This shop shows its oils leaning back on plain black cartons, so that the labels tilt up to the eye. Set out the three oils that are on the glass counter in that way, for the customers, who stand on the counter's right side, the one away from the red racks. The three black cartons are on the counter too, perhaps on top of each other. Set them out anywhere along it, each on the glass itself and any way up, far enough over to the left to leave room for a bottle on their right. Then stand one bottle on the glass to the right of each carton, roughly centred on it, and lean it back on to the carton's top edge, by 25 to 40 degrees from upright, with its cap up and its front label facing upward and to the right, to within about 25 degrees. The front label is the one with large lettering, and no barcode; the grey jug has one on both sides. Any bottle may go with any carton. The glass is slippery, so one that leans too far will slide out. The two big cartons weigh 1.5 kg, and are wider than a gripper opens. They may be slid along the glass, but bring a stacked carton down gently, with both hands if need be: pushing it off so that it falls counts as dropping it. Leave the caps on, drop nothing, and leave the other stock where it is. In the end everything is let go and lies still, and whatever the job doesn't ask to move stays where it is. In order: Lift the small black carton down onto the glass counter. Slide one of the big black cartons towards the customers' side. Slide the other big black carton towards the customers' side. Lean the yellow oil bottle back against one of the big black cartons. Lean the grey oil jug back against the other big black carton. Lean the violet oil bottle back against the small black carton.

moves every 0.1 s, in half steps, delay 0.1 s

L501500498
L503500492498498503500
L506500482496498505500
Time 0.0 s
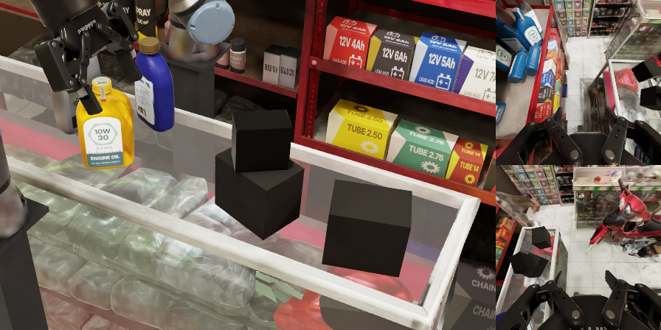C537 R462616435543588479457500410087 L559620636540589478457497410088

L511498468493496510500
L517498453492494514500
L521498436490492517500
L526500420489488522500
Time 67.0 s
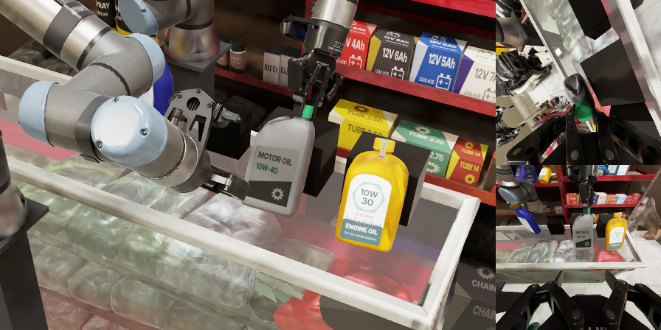C537 R492666457530574561590500456087 L530675519476584452573548548034

L497502500
L498504503
L498506503
L496506505
L496506505
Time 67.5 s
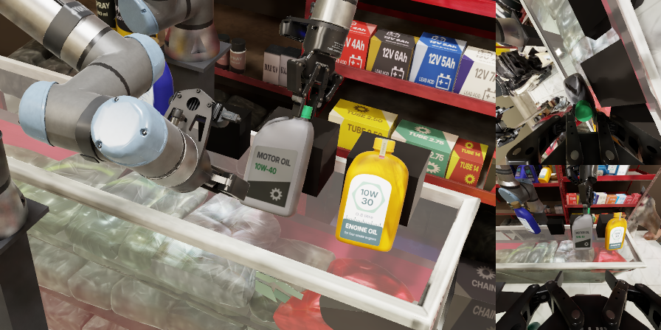C537 R492666457530574561590500456087 L530675520475584452573549548034

L498506506
L499504504
L499504504
L499504504
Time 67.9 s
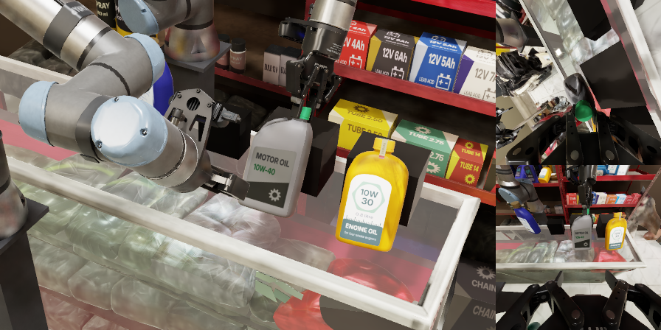C537 R492666457530574561590500456087 L530676520475584452573549548034

L498504503
L496504505
L496504505
L498504503500498500490
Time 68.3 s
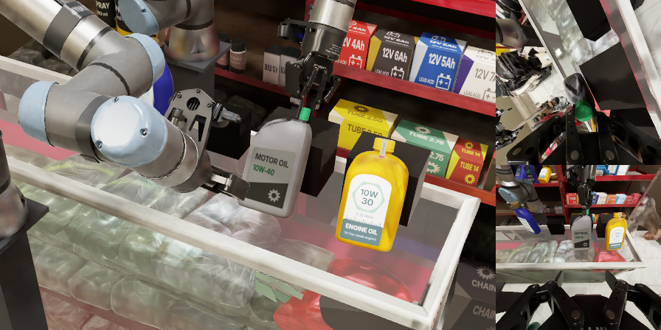C537 R492666457530574561590500456087 L529677521475584452573549548034

L499502504
hold
hold
hold
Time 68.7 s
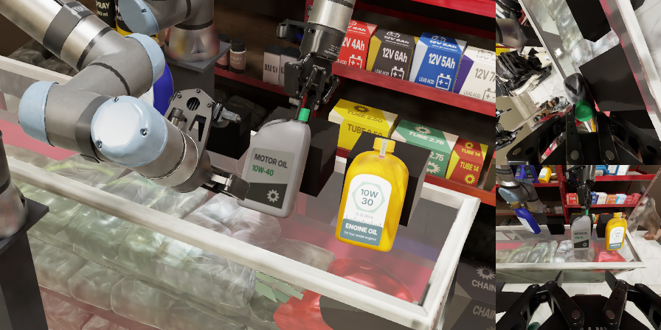C537 R492666457530574561590500456087 L529678521475584452573549548034

L500498500500500500540
L500496500500500500540
L500496500500500500540
L500496500500500500540
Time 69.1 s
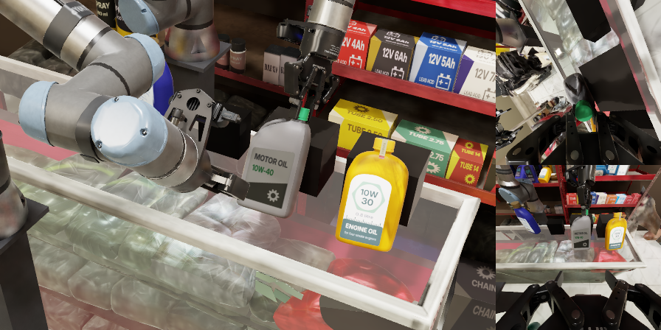C537 R492666457530574561590500456087 L529677521475584452573549548035

L502496501500500500540
L502496504501500498534
L504488508501500498518
L506482512501500498514
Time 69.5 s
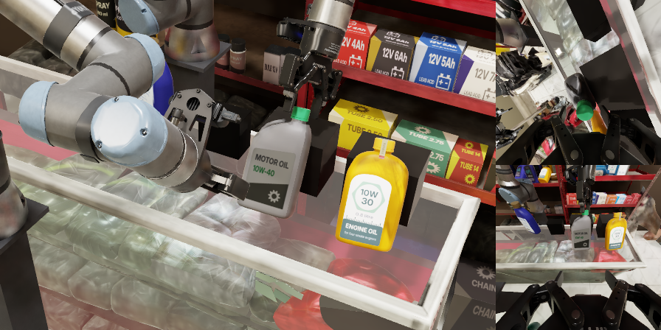C537 R492666457530574561590500456087 L529677521476584452573549548075

L506474512500500500512
L507470510
L504466508
L502464504
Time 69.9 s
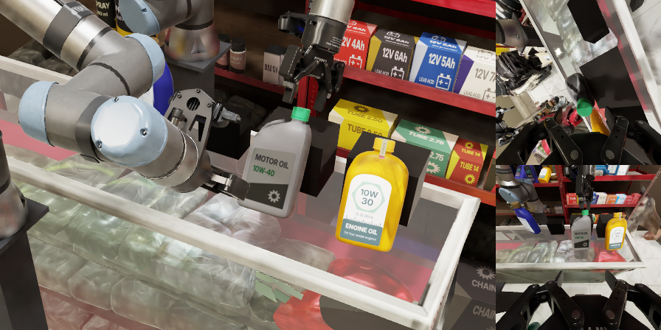C537 R492666457530574561590500456087 L530674523476584452573548549088

L500462503
L502462501
L500462500
L500462500
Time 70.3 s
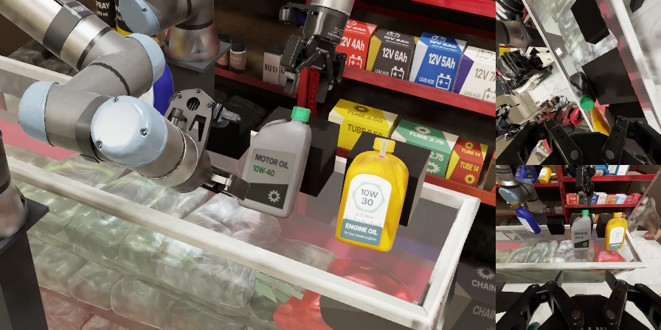C537 R492666457530574561590500456087 L530669523476584452573549549088

L500462500
L500462500
L500470500
L500480500
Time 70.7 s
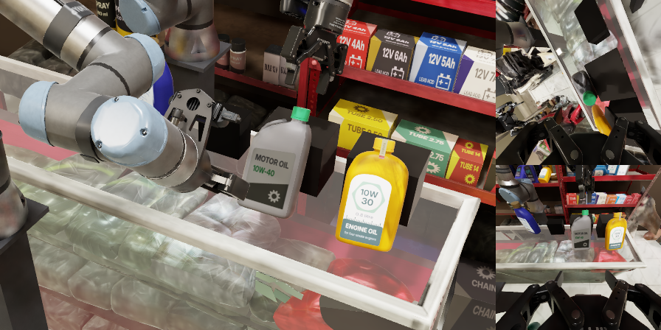C537 R492666457530574561590500456087 L530664523476584452573549549088

L500490500
L500496500
hold
hold
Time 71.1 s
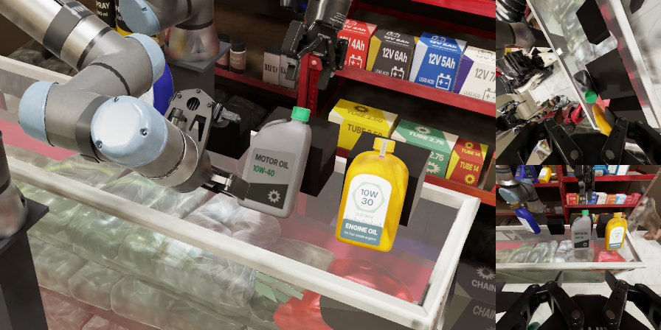C537 R492666457530574561590500456087 L530662523476584452573549548088

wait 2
L474500506504502501500
L403498521516504499500
L305498554531508498500
L208500606547512492500
L245500599540510492500
L311502583530508492500
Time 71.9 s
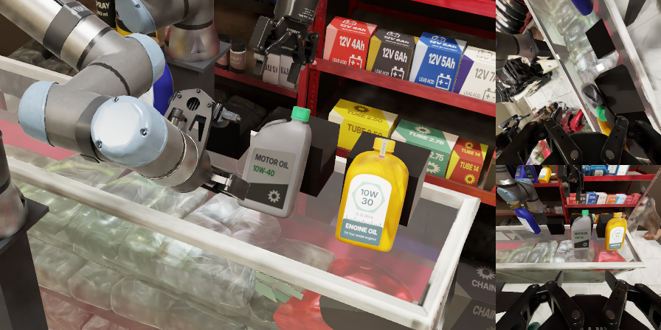C537 R492666457530574561590500456087 L511662528475589462575543551088

L285506626537510487500
L253512684544512477500
L289510665538510478500
L345510632527508483500
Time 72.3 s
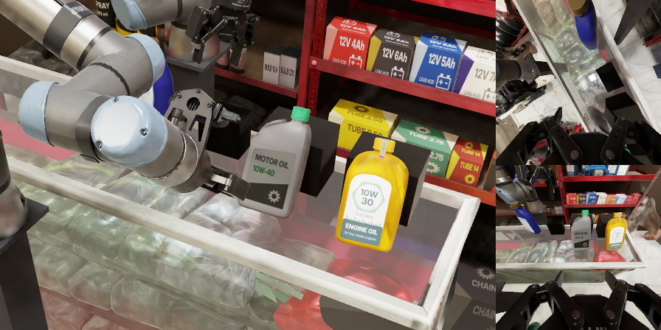C537 R492666457530574561590500456087 L483662543479595477579530554088

L347512666529508477500
L351518698530510470500
L379516669524508473500
L394518677524510470500
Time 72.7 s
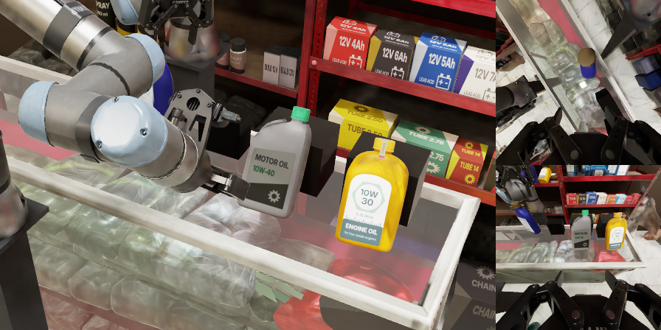C537 R492666457530574561590500456087 L463663562488599491583515553088

L424516642518508476500
L450512602513506482500
L470508565508504489500
L486506537505502494500
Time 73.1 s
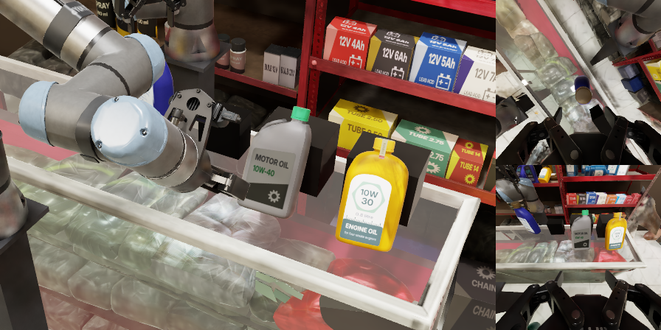C537 R492666457530574561590500456087 L452665580498600499586503551088

L493504520
L496504509
L499502504
hold
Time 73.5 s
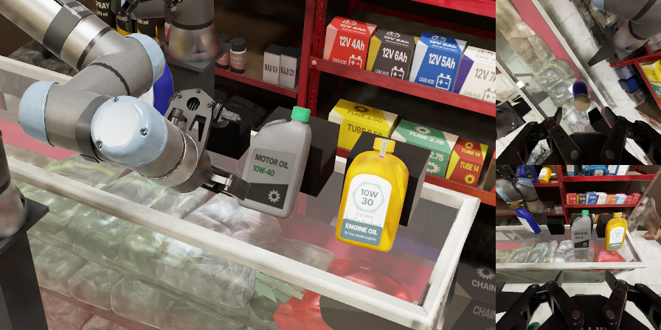C537 R492666457530574561590500456087 L451665584500600500586500551088

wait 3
L501522496
L502564494499498502500
L501584496
L500576497
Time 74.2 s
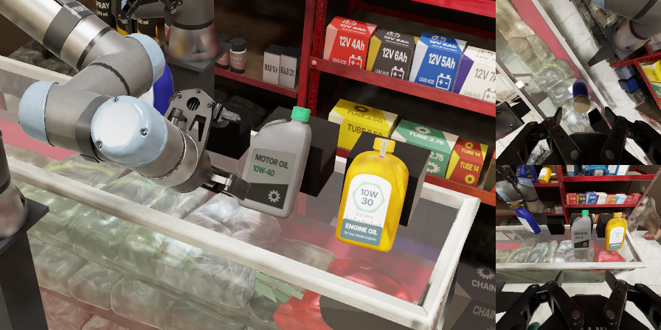C537 R492666457530574561590500456087 L451669583500600500586500551088

L500554500
L500530500
L500516500
L500508500
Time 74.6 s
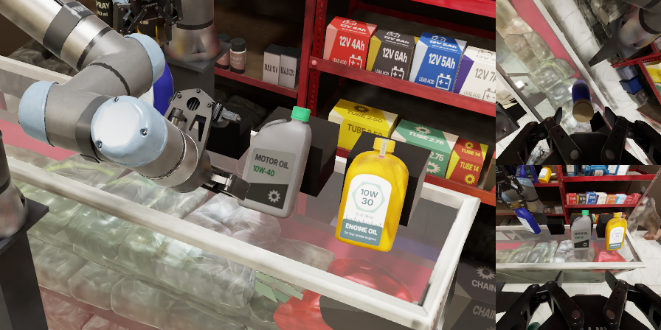C537 R492666457530574561590500456087 L451676583499600500586500551088

hold
hold
hold
hold
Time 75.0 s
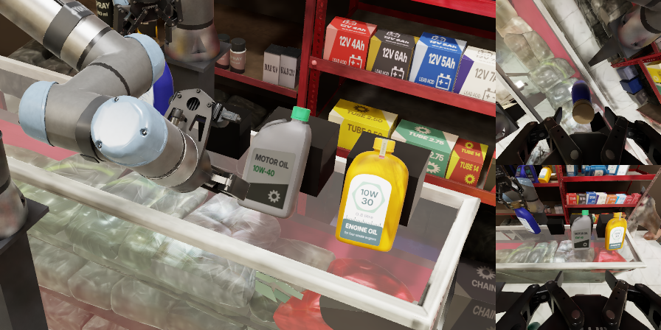C537 R492666457530574561590500456087 L451676583499600500586500551088

hold
L500500500500498500460
L500502500500498500460
L500502500500498500460
hold
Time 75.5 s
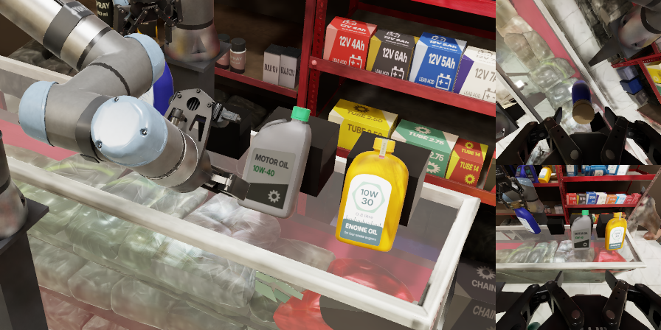C537 R492666457530574561590500456087 L451676583499600500585500552083

L500502500500500500460
L500502500500500500460
L500500500500500500460
L500500500500500500460
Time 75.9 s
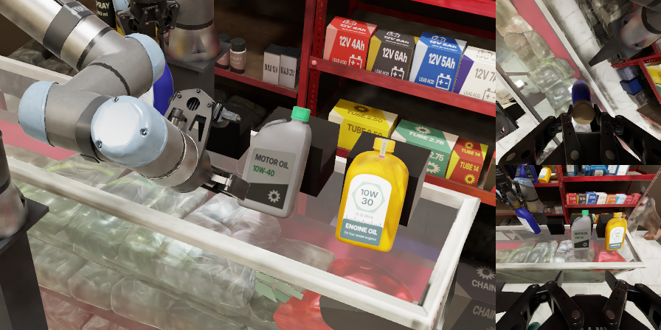C537 R492666457530574561590500456087 L451677583499600500585501552046

L500500500500500500460
L500500500500500500460
L500492500500500500460
L500484500
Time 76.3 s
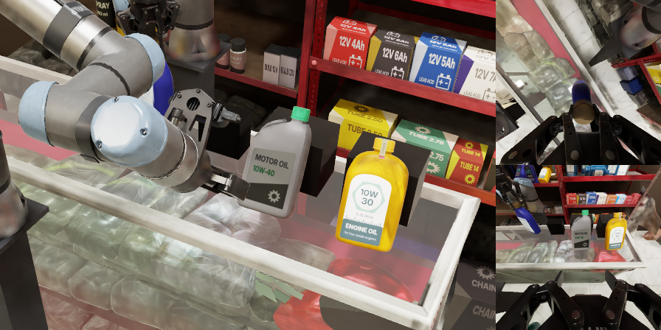C537 R492666457530574561590500456087 L451677583499600500585501552043

L500478500
L500470500
L501474498
L501480498
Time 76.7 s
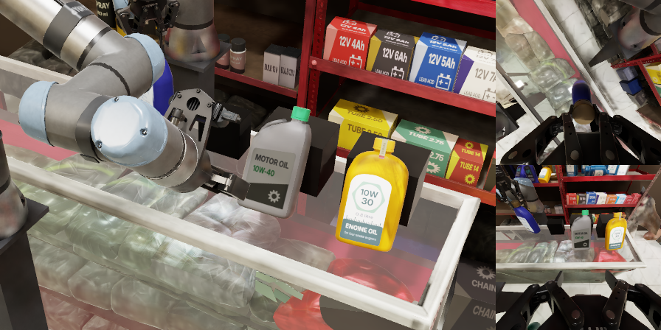C537 R492666457530574561590500456087 L451675583499600501585500552043

L501486498
L501490498
L500494497
L500494497
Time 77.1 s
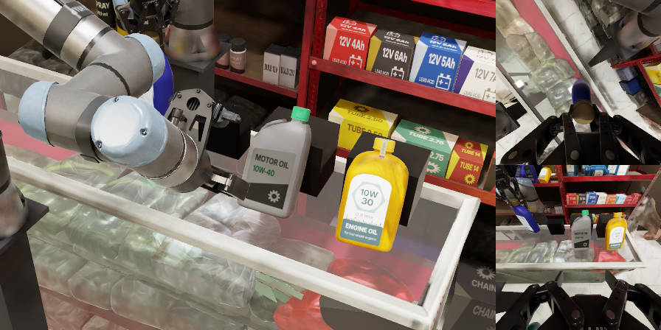C537 R492666457530574561590500456087 L451673583499600500585500552043

hold
hold
hold
hold
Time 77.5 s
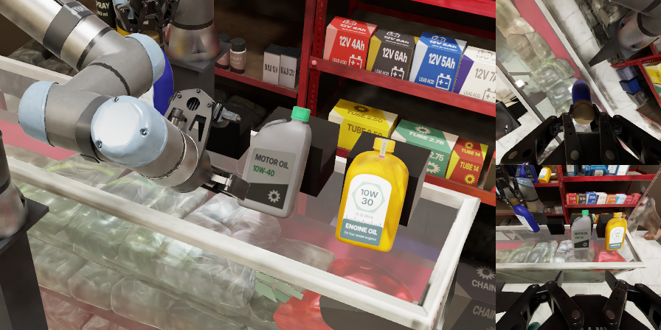C537 R492666457530574561590500456087 L451673583499600500585501552043

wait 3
L501502498500494500490
L501502498499488502490
L504502495499480502490
L503500492498470503490
L504500491496460505490
L505498489497452508490
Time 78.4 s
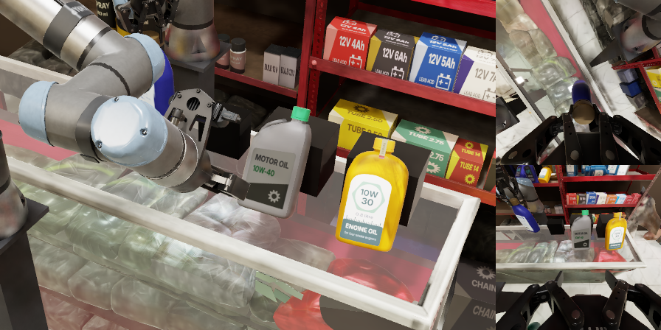C537 R492666457530574561590500456087 L451673583499600499581501558043

L507498487496444509490
L507496483496436509490
L509496481496428512490
L510494480496422512490
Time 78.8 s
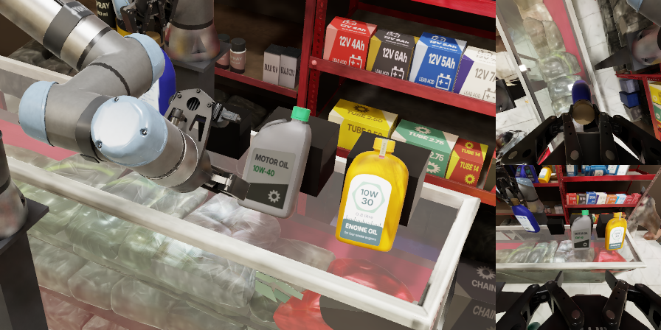C537 R492666457530574561590500456087 L452672581496600497566505575043

L511494478497416515490
L512494477497412515490
L513492475497408518490
L514492473497404518490
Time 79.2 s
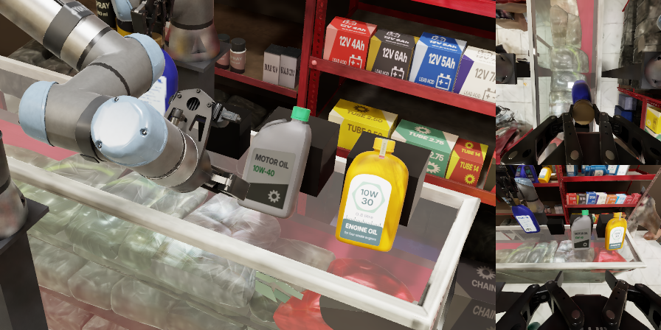C537 R492666457530574561590500456087 L453671578492599493537509593043

L514490473499402519490
L517490473499400522490
L518488471501398523490
L518488471501396526490
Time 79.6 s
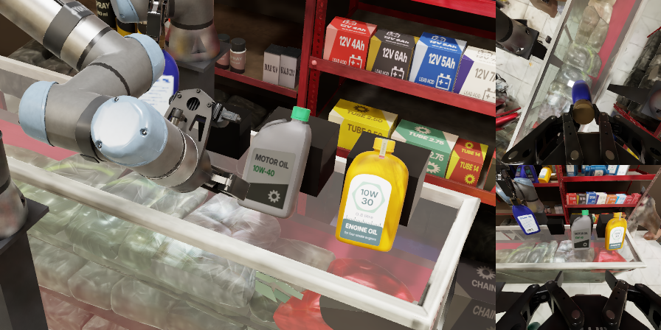C537 R492666457530574561590500456087 L455670575488599488496511599043

L521486471501396526490
L521486471503396527490
L521486471503398527490
L523486472502400528490
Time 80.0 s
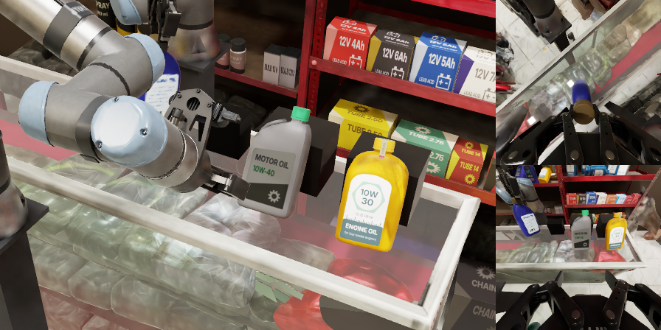C537 R492666457530574561590500456087 L457668571484597483454508588043

L522486474503402530490
L522484474503406530490
L523484475503410530490
L522484476504414528490
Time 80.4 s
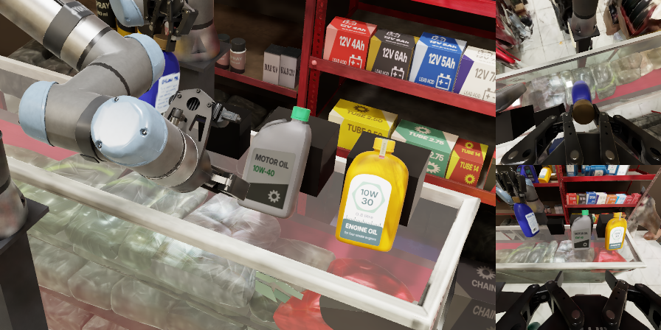C537 R492666457530574561590500456087 L460667568481595477422500562043

L522486476504420528490
L521486478504424528490
L520488480504430525490
L519488484504436525490
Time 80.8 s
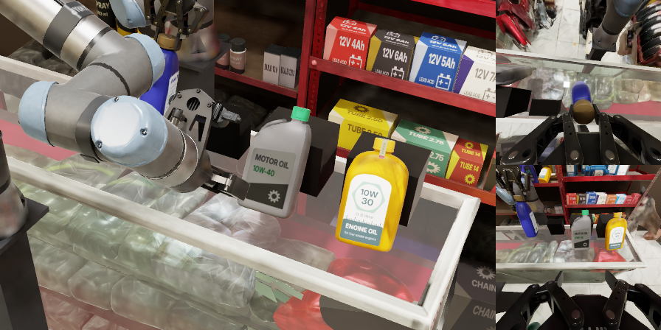C537 R492666457530574561590500456087 L463665565479593471406489532043

L518488486504444522490
L514490488503452520490
L513492489503460517490
L509494491501468513490
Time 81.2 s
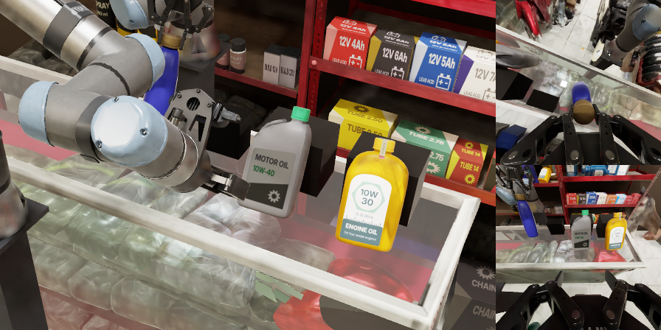C537 R492666457530574561590500456087 L465663564478592468403479508043

L507496493501476508490
L505498496501484506490
L504498498500492503490
hold
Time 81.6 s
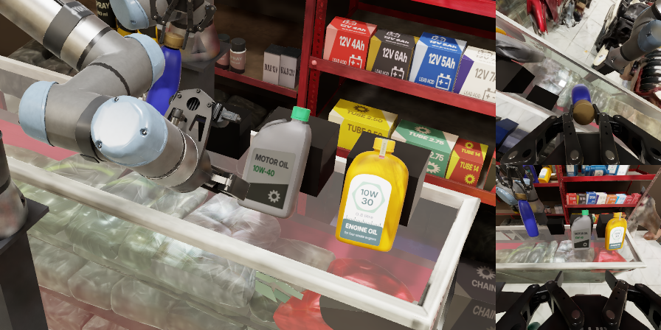C537 R492666457530574561590500456087 L466663563478591466403475497043

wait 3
L505504496500494503490
L521512485501480508490
L546524471503460517490
L571540457504438528490
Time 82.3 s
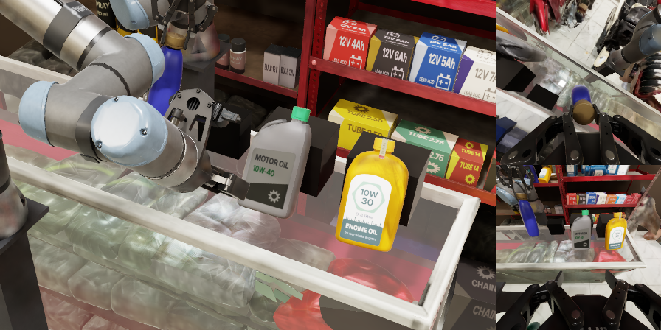C537 R492666457530574561590500456087 L467663562477591465404473492043

L596552449506418536490
L614560445507406545490
L623564446506400549490
L622564455505402548490
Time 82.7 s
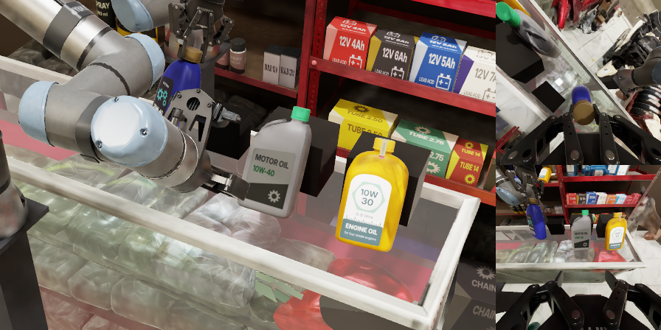C537 R492666457530574561590500456087 L477668556477589460415461464043

L609556466505414544490
L585544475503434534490
L557530487504456522490
L533518492502474514490
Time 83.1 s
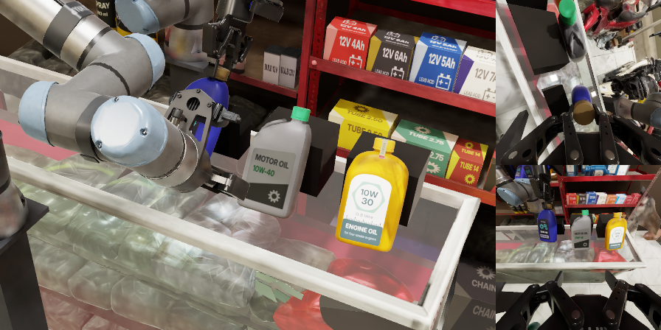C537 R492666457530574561590500456087 L491675552477585453442449437043

L515510496501486508490
L507506497500494503490
L503504500
hold
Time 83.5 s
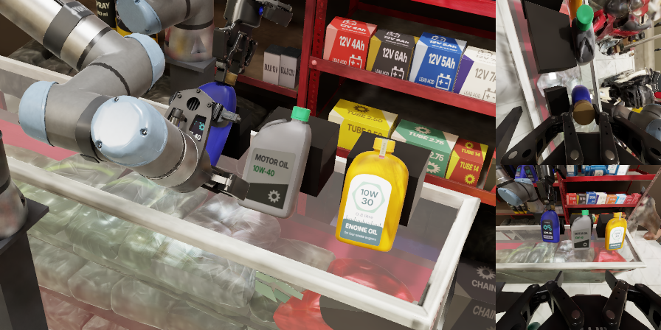C537 R492666457530574561590500456087 L493677551477584451449447432043

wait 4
L501502498
L504504498
L504504498
L504504498
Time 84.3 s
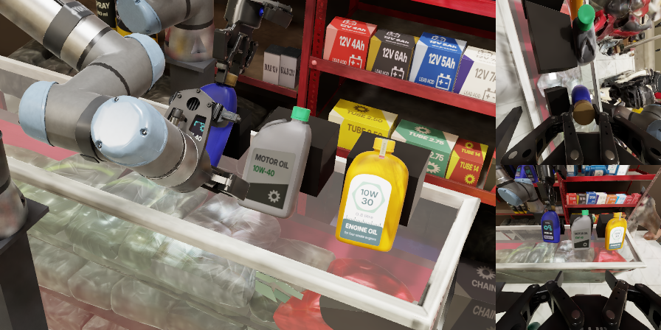C537 R492666457530574561590500456087 L494677551478585451450447432043

L505504496
L505504496
L504504498
L504504498
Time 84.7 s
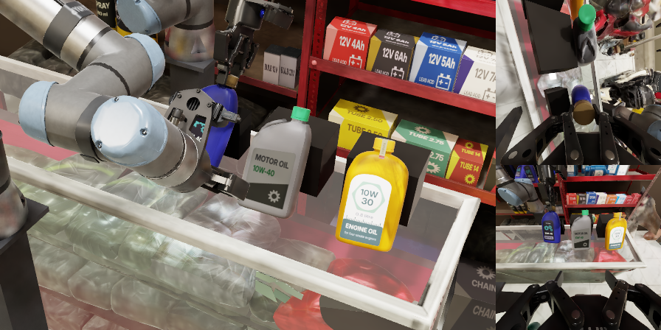C537 R492666457530574561590500456087 L494678551478585452449447432043

L506504499
L507504497
L507504497
L505504496500502500490
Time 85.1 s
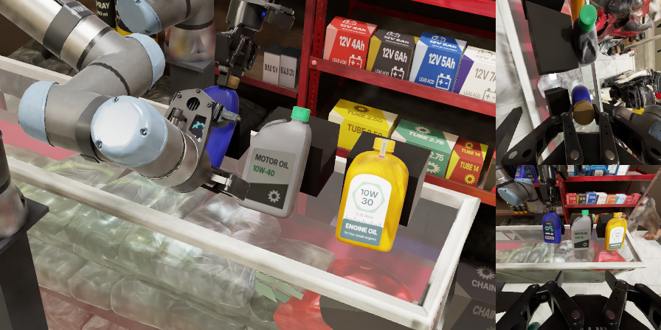C537 R492666457530574561590500456087 L495678551478585452449447432043

L505504496
L505504496
L505500496
L504500498
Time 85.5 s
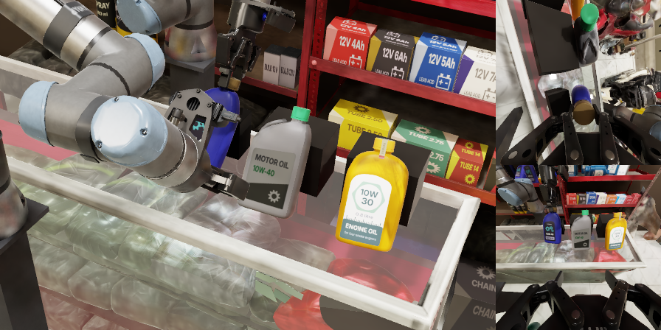C537 R492666457530574561590500456087 L495679551477585452449448432043

hold
hold
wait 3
L501496498500500500540
L500496500500500500540
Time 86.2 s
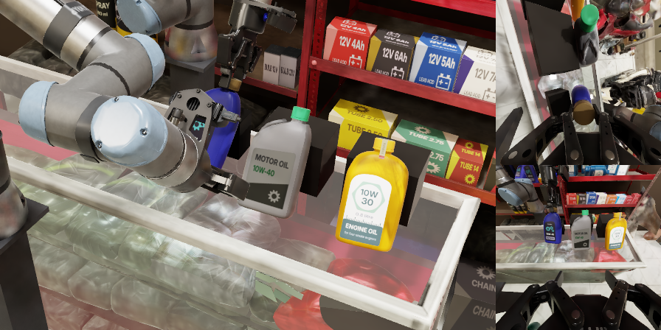C537 R492666457530574561590500456087 L496679550477585452449447432043

L500498500500500500540
L499498502500500500540
L500496503500500500540
L501496506500500500525
